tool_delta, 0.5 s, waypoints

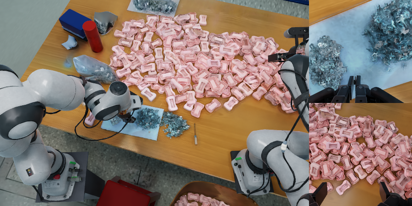R 527 817 589, -2 88 47, 100 0 4, 90. L -156 1168 455, -3 100 1, 84 3 -54, 8. Camera 1225, 0 90 43, 100 0 0

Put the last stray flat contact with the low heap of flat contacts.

L497449503497502501492
